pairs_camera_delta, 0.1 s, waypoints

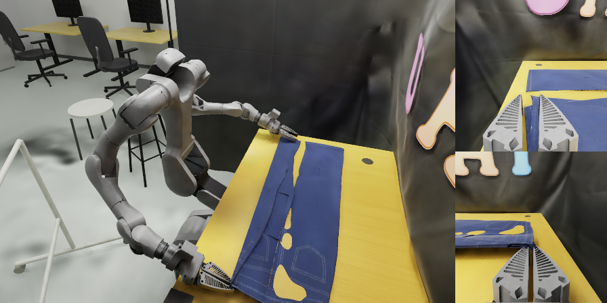R 9 440 891, 90 44 -8, -33 53 -78, 8. L 407 -88 1654, 88 48 -6, -34 53 -77, 44. Base. Camera 894, 0 -83 -56

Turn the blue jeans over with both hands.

R: position x=+0 y=+0 z=+0 rotation rx=+0.0 ry=+0.1 rz=-0.1 grip=-3 | L: position x=-1 y=-4 z=-1 rotation rx=+3.2 ry=-6.4 rz=+8.3 grip=+1 | base forward=-1 left=+1 turn_left=+0.0
